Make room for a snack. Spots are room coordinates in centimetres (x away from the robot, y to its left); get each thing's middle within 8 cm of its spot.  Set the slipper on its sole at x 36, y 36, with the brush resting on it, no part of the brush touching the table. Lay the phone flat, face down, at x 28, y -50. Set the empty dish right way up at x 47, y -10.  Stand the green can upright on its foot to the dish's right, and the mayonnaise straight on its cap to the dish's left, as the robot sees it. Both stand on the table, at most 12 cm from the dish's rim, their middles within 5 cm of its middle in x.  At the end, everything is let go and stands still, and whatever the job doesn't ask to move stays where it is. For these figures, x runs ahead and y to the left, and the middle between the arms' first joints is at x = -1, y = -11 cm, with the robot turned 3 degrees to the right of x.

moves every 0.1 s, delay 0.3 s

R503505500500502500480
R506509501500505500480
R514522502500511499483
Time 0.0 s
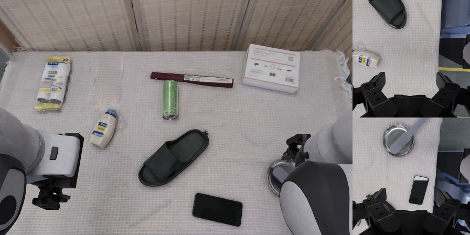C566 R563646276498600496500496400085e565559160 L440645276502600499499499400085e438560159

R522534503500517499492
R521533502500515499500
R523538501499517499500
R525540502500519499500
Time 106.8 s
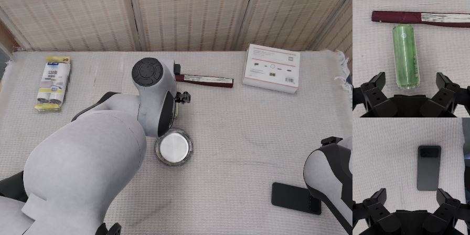C566 R597676286500600503479503402084e561552190 L494693351509595529599493489085e464571241

R499495499497500501500 L495510505497495504500
R499495499497500501500 L495509505498495504500
R499495500 L496506504498496503500
R500497500 L497503503498497502500
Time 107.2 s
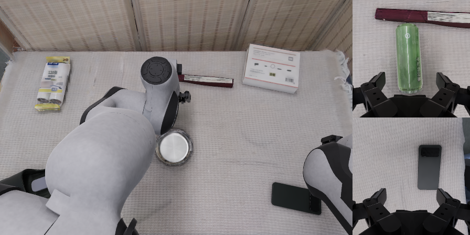C566 R596675287500600502478502402084e561552190 L494697353504596527600498493085e468574243

L497501502498498501500
R502500499 L496500501
R502501498 L496499501498498501500
R502501499 L496500501498498501500
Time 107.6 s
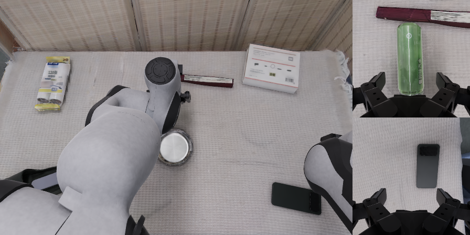C566 R595674287500600500479500402084e561552190 L493699353502596527600499495085e469575244

L497499501
hold
hold
hold
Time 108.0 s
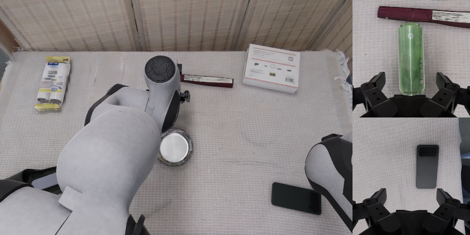C566 R596674286500600500478500402084e560552190 L493698354501597526600500496085e469575244

hold
hold
hold
hold
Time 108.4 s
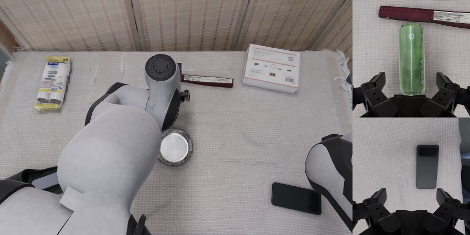C566 R596674286500600500478500402084e560552190 L493698354501597525600500497085e470575244

hold
L500502500
L501504499
L502508499500498500500
L503512498
L504516499501497500500
L504519501
L504526506
L503532510
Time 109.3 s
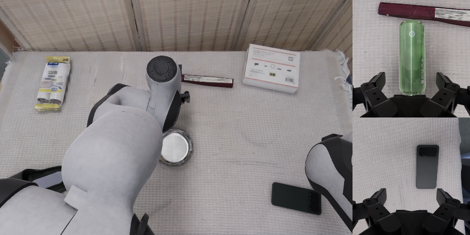C566 R596674286500600500478500402084e560552190 L493700353500597524600501498085e471576244

L503532511
L504529512
L504519510501499497500
L504510508501499496500
